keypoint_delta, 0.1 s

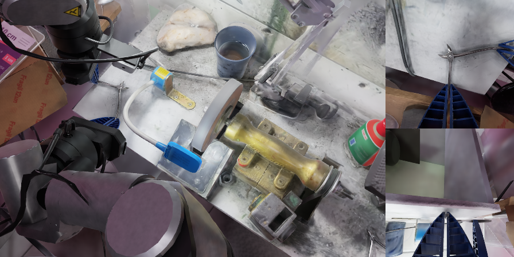R -159 736 314, 22 73 64, -95 0 32, 4. L -209 730 407, -4 100 -3, -19 -4 -98, 4. Camera 750, 0 93 37, 100 0 0

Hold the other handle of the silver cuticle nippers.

R498499501498500500507500498 L497501491504500504496500496
